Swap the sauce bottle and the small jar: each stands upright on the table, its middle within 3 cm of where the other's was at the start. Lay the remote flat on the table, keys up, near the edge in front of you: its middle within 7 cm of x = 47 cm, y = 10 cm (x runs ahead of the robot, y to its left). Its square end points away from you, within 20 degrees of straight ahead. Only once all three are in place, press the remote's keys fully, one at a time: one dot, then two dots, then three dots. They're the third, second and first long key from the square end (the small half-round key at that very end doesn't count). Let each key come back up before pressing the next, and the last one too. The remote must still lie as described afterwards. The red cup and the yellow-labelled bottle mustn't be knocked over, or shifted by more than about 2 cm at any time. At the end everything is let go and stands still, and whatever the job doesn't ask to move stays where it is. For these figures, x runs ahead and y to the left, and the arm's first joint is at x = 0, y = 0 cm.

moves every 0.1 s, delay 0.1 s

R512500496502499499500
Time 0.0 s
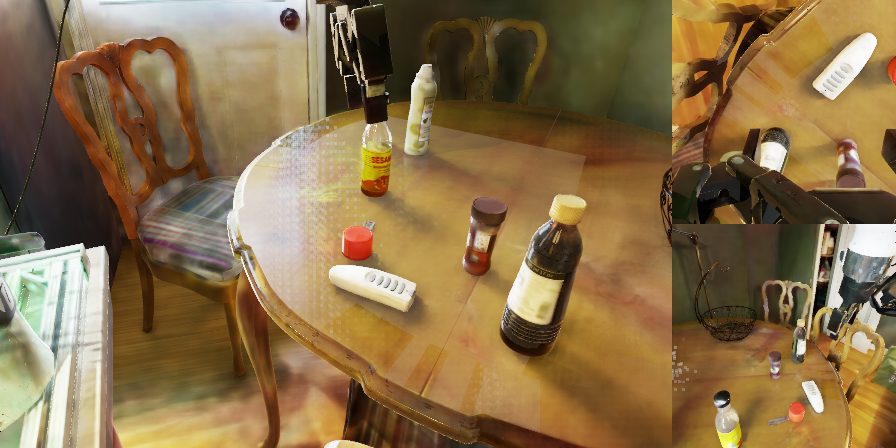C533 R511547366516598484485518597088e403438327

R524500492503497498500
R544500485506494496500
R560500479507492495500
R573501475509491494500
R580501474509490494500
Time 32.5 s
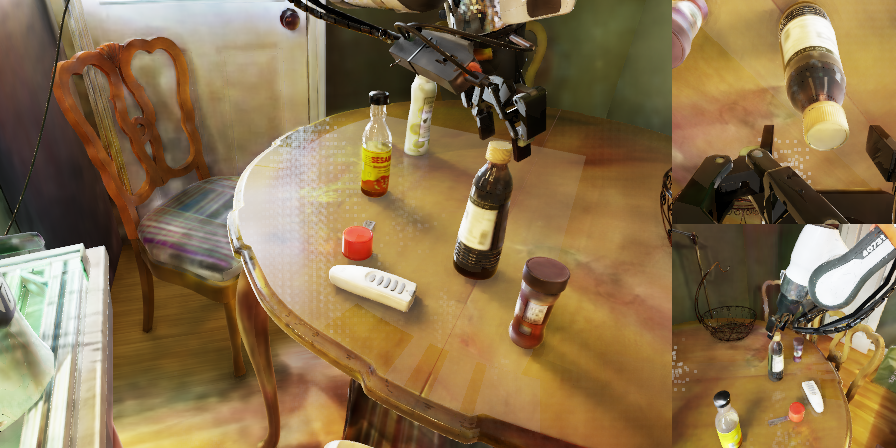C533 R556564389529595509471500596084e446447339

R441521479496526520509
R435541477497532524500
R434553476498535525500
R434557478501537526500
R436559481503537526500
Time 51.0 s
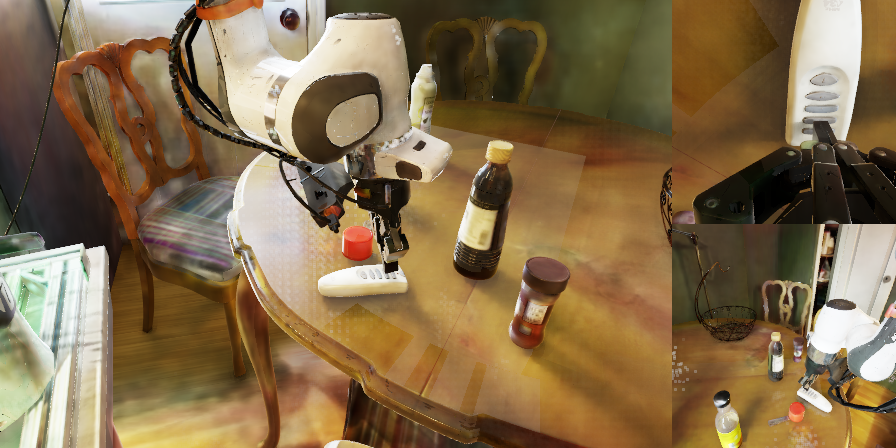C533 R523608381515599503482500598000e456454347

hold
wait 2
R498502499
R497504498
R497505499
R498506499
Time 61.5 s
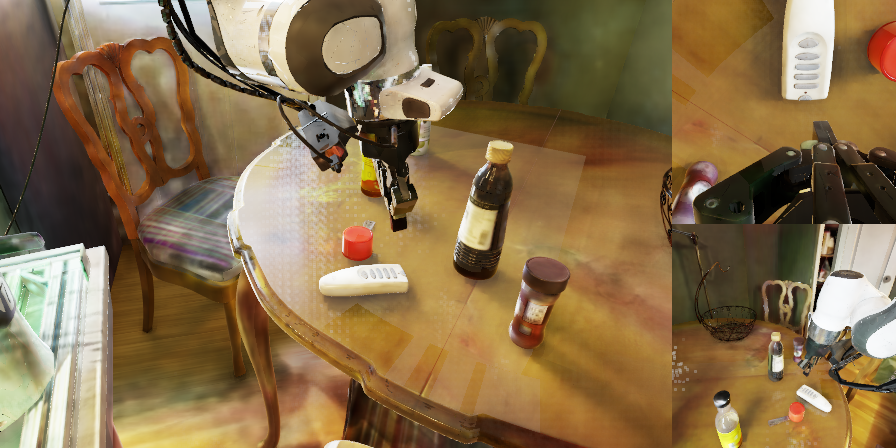C533 R525591381517598503484500599000e444446340

R494489494
R495489495
R496491496
R497495498
R498498499
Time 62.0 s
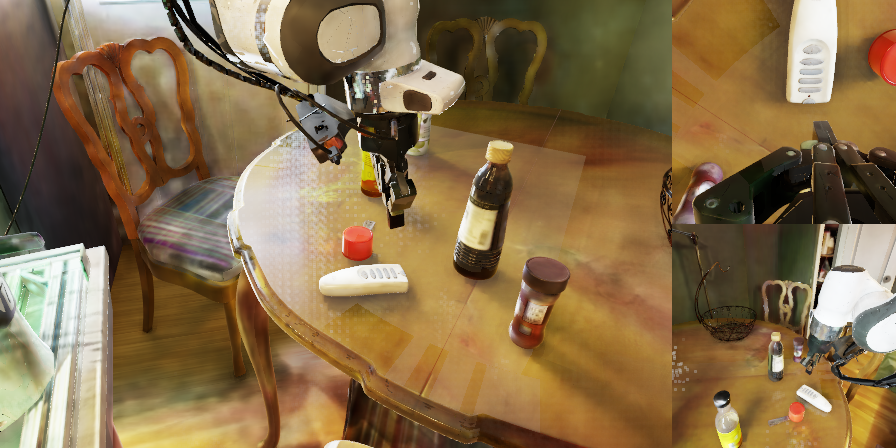C533 R523588380515599502483500598000e442444338

hold
R501502501
R501502501
R502502501
R502502501
R502502501
R502502501
R502502501
R502502501
R502502501500500500540
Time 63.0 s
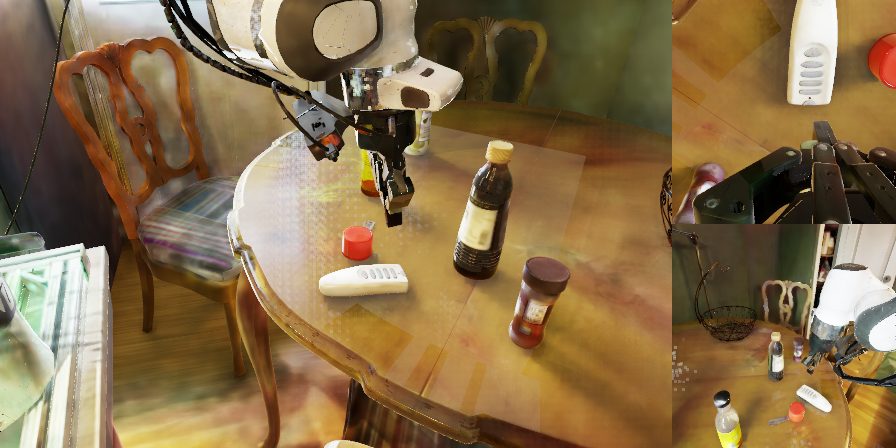C533 R523588380515599502482500598000e441444338

R502502501500500500540
R502501501501500500540
R503501501501500499540
R503500501500500499540
R502500501500500499540
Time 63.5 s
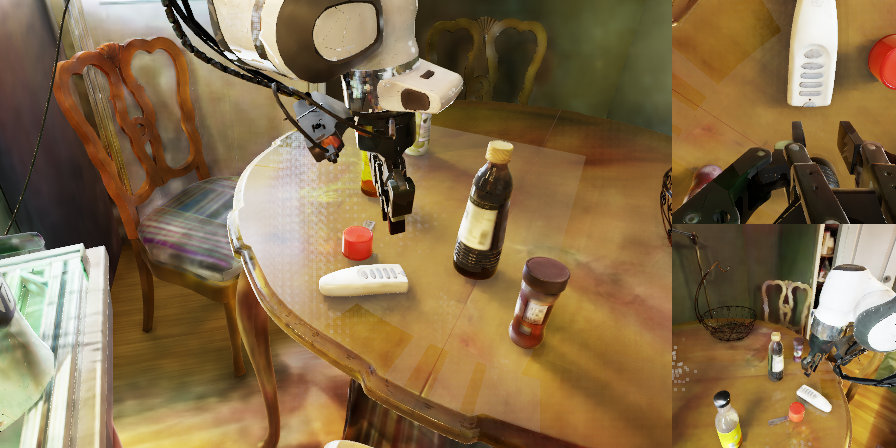C533 R523588380514599502483500598041e441444338

R502500501500500499540
R501500501500500499538
R501500501500500499528
R500500500500500499519
R500500500500500500510
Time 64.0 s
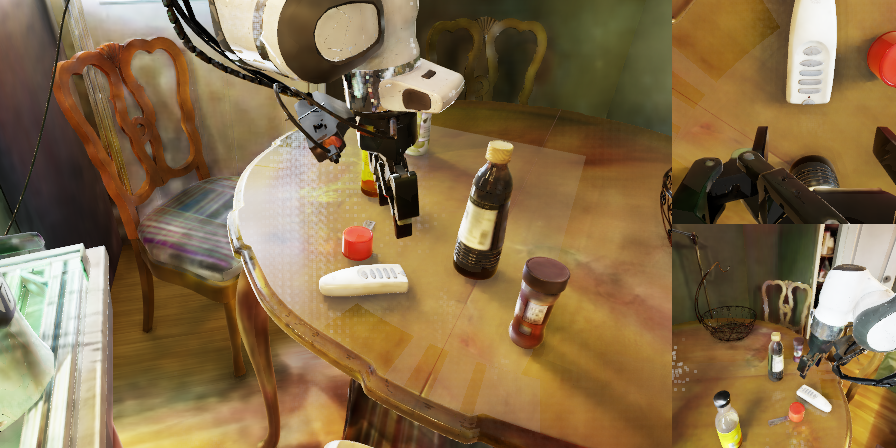C533 R523588380515599503482500598088e441444338

hold
hold
hold
hold
hold
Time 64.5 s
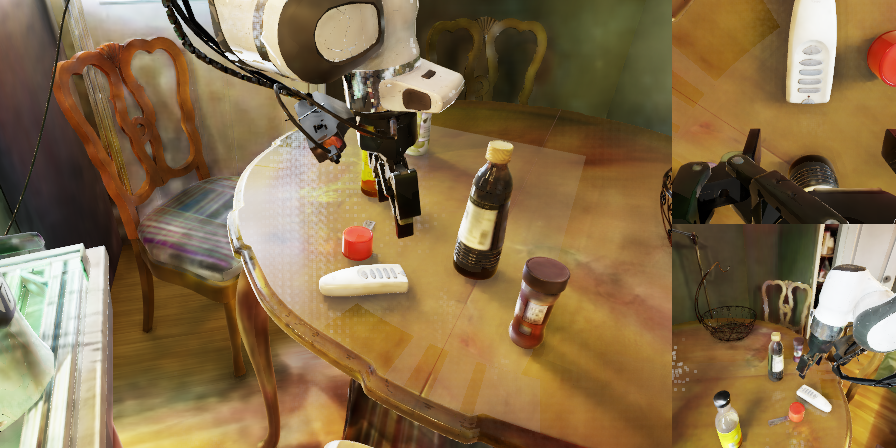C533 R523588380515599503482500598088e442444338

hold
hold
hold
hold
hold
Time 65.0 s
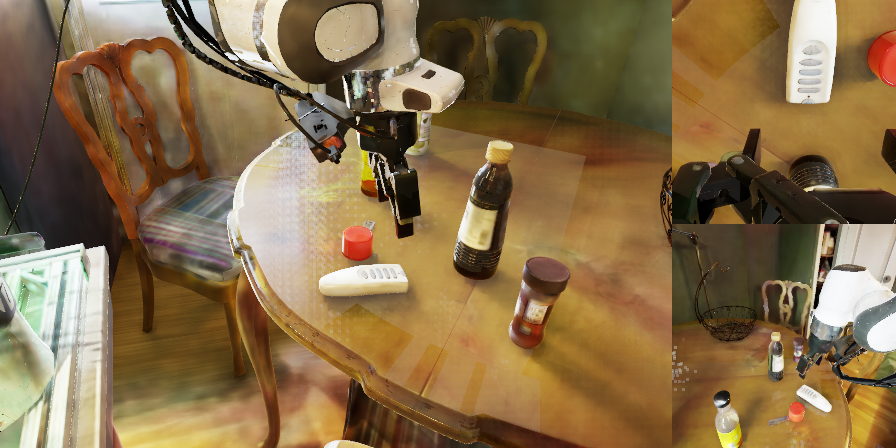C533 R523588380515599503482500598088e442444338

hold
hold
hold
hold
hold
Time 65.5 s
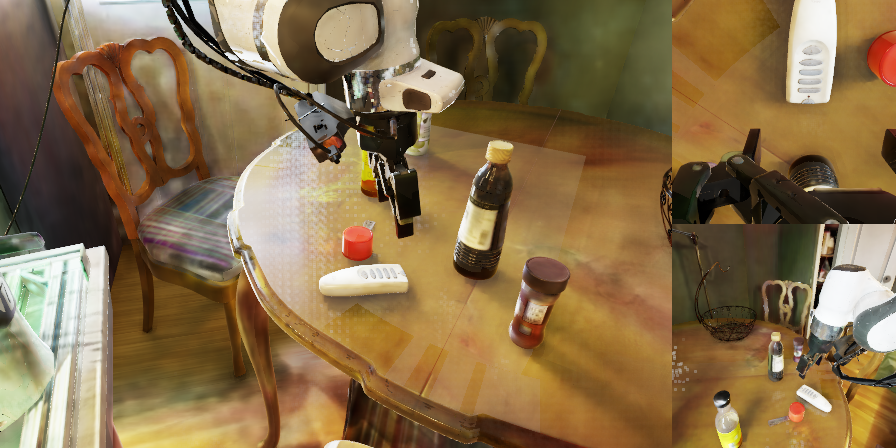C533 R523588380515599503482500598088e442444338

done
